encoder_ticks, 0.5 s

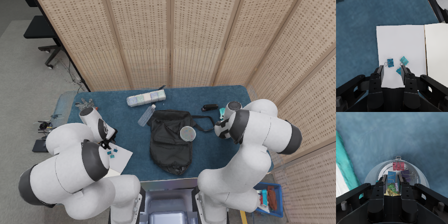R joints -24 14 1 -148 -34 164 85, 421 -415 40, 2 -17 -98, -86 50 -11, 21. L joints 8 -12 15 -163 1 139 94, 291 358 107, -16 -12 -98, -88 47 9, 34. Camera -96 2 1160, 51 0 -86, 0 -100 0
1777,2206,2064,369,1661,3912,3018,21,2142,1909,2217,195,2054,3635,3121,34

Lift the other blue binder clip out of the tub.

1775,2221,2058,376,1645,3923,3029,21,2142,1909,2217,195,2054,3635,3121,34
